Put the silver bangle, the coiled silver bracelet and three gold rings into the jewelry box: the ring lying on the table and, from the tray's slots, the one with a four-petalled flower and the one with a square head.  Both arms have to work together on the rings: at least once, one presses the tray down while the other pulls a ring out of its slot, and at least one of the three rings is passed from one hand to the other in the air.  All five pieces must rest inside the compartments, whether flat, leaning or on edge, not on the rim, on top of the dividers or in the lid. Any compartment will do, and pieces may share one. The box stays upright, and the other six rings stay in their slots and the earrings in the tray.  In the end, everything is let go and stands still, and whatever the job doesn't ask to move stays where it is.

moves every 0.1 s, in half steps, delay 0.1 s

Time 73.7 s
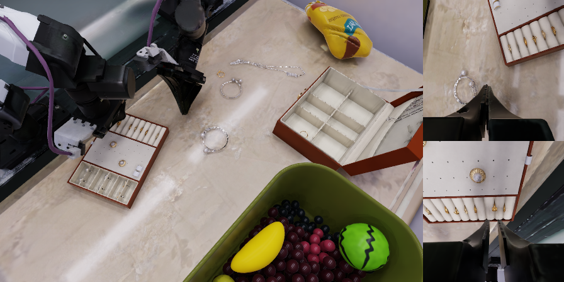C563 R444647337499600499406499535012 L482641337471552419426542553000

L421474494481516493500
L428476493483514493500
L438484490483514493500
L454494487485514492500
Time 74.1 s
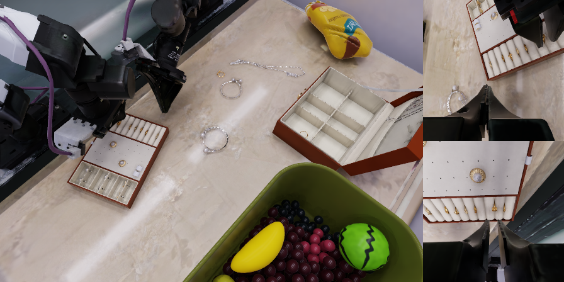C563 R444647337499600499406499535012 L470639338466549419432547557000

L459504486488514492500
L461510489488516492500
L462504490489514494500
L472496489489512496500
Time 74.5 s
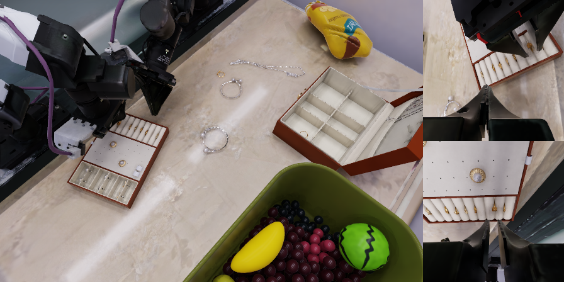C563 R444647337499600499406499535012 L464642337463548420437551559000

L480494489489512496500
L485498486489512496500
L485506486490514495500
L484508487490516495500
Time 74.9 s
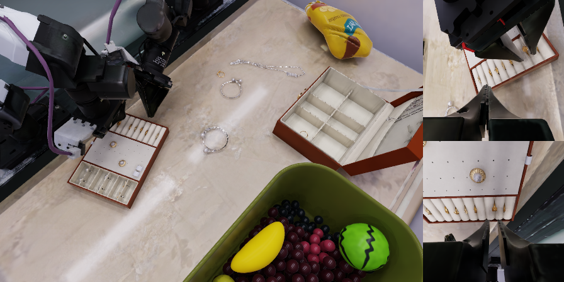C563 R444647337499600499406499535012 L462643336462546420441554560000

L481506487489520496500
L481498487489518499500
L482492489490516501500
L487488491491512502500
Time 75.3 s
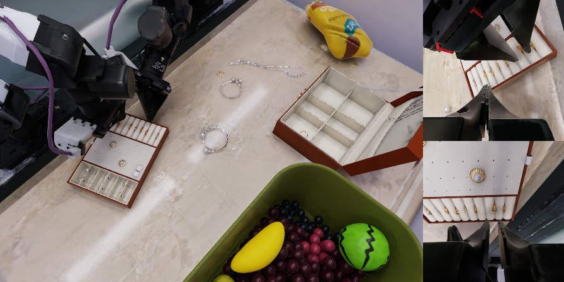C563 R444647337499600499406499535012 L461646336459546422445556562000

L491486492493508501500
L491488492494508502500
L493490492494506502500
L493490492496506501500
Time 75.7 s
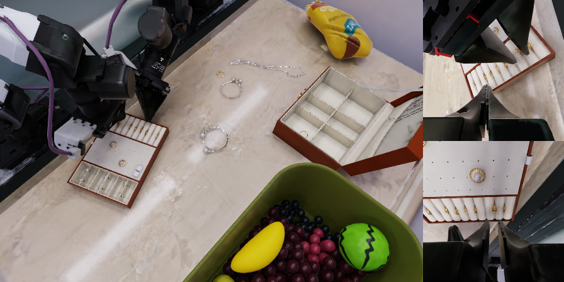C563 R444647337499600499406499535012 L460645336457545422447557562000

L498492494
L499494496
L500496494
L500496494
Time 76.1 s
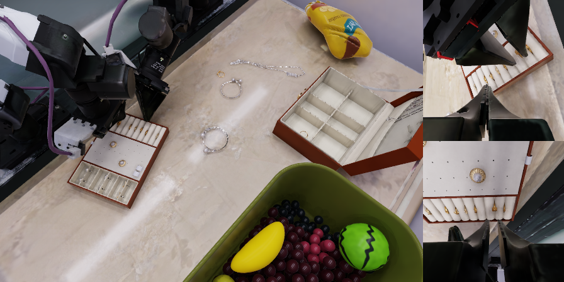C563 R444647337499600499406499535012 L460645335455544422448558563000

L500496494
L500496494
L499496496
L499496496
L500498497
hold
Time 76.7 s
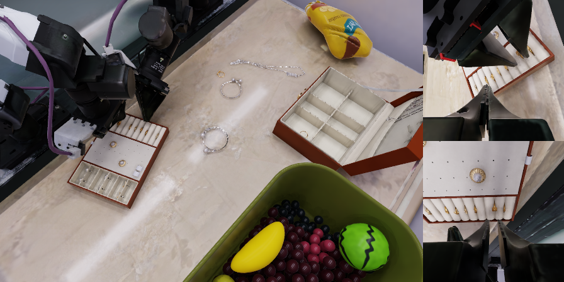C563 R444647337499600499406499535012 L460644335455544422448558563000

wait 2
R495506488 L500504500
R490510477 L502506499
R492514478 L502508499
R498512483 L502504499
R505508493 L500500497
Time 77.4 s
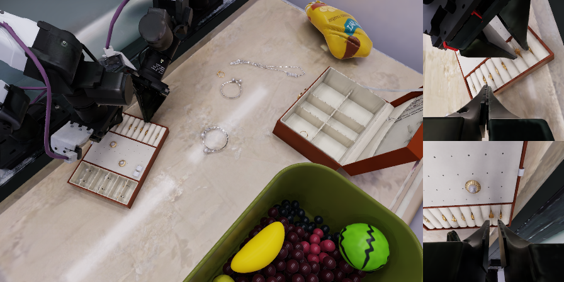C563 R442649335497600500407498537012 L460646335455545423448557563000

R507504496 L500498497
R506504495
R506502495 L502500499
R505502496 L502502499
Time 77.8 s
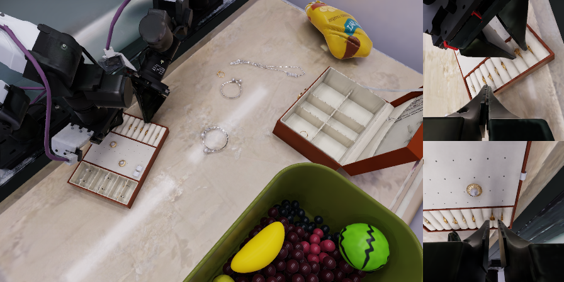C563 R442650334498600500407499536012 L460646335455545423448557563000

R505502496
R503504497 L501508502
R503504497 L501510502
R502504499 L504514505
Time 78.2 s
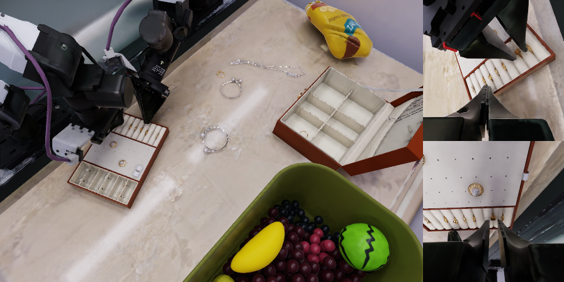C563 R443650334499600500406499535012 L460646334455544422448558563000

R500504497 L505518509
R500504497 L508518512
R499506498 L509522516
R499506498 L509522519
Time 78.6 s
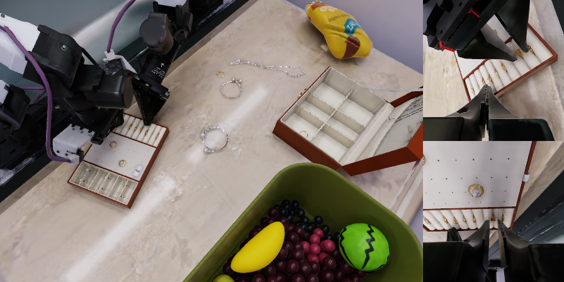C563 R443650334499600500406500535012 L460647334455543422448559562000

R500506500 L507522520
R500506500 L506518519
R500506500 L506518519
R500508500 L504518520
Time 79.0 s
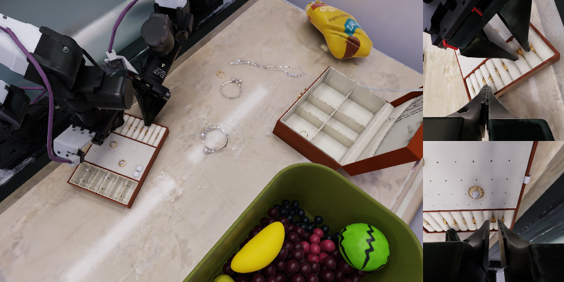C563 R443651334499600500406499535012 L460648334455542421447559561000

R500508500 L504520520
R500508500 L503518519
R497510500 L503518516507500499500
R497510500 L503520513508500501500
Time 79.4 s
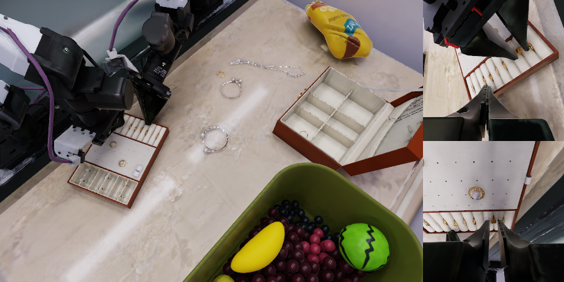C563 R443651334499600500406500535012 L460647334455540420448560560000

R497510500 L503520513508500501500
R497510500 L502518511508500501500
R499510498 L502518511510500499500
R497510500 L502518511510500499500
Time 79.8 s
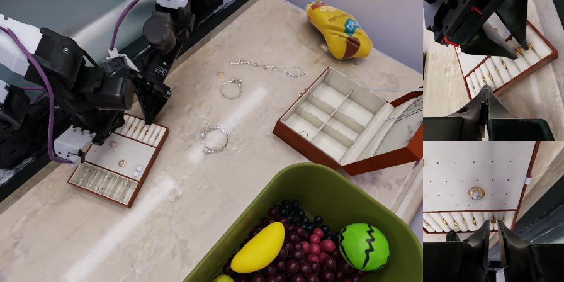C563 R443651334499600500406500535012 L460647335455540420447560560000

R497510500 L502518511509500498500
R497510500 L502518511509500498500
R497510500 L501518510507500499500
R497510500 L501518510507500499500
R497510500 L501516510507500499500
R497510500 L502516509507500499500
R497510500 L502514509507500499500
R497510500 L501514507507500499500
R497510500 L501514507506500500500
R497510500 L501512507506500500500
R497510500 L501512507506500500500
R497510500 L501512507
R499510498 L501512507
R497510500 L501512507
R497510500 L501512507
R497510500 L501512507
R497510500 L501512507
R497510500500500503488 L502516509
R497510500500500503488 L504518510
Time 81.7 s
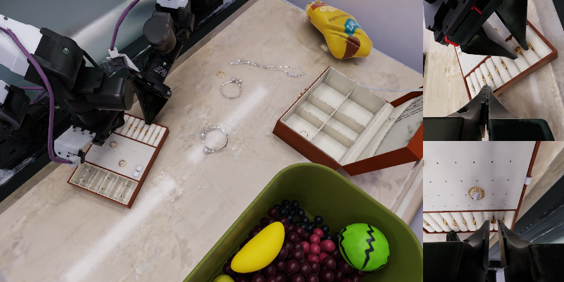C563 R443651334499600500406499534010 L460647335454540420448560560000

R500510497498500501493 L505520512
R497508497 L505524515
R497500497 L505522512
R499494498 L504518507
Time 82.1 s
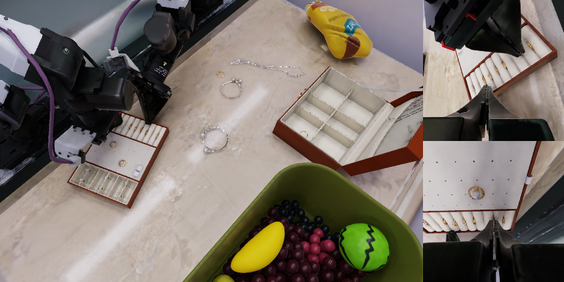C563 R443651335500600500406499534001 L460647335454540421448560560000

R499490498 L504520507
R500486497 L504522507506498498500
R500482497 L504524510506498498500
R500478497 L505522509506498498500
R500474497 L504522510506498498500
R500472497 L504522507506498498500
R500468497 L504522507506498498500
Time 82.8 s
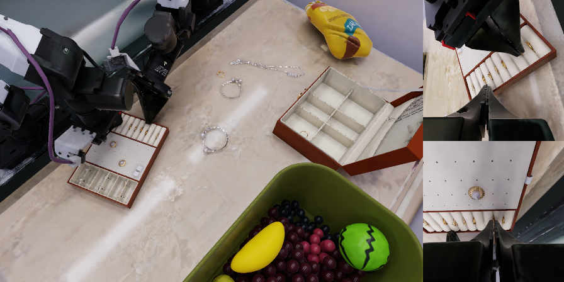C563 R443651335500600500406499534001 L460647335454539420447560560000

R500464497 L504522507506498498500
R500460497 L504524510506498498500
R500458497 L504524510506498498500
R500454497 L504524510506498498500
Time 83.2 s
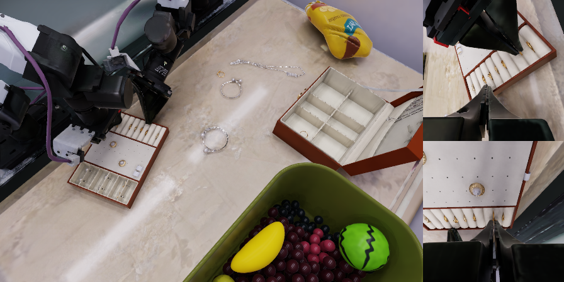C563 R443649334499600500406499534001 L460647335454539420447560560000

R500450497 L504522507506498498500
R502456499 L504522507506498498500
R502466499 L505522509506498498500
R503474497 L503512503506498498500
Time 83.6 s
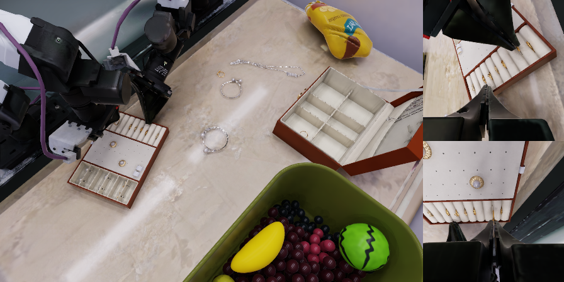C563 R442646334498600500406498534001 L460647335454539420447560560000

R507476496 L502502499506498498500
R510476496 L500496494506498498500
R511474498 L499490493506498498500
R510478496 L499486490
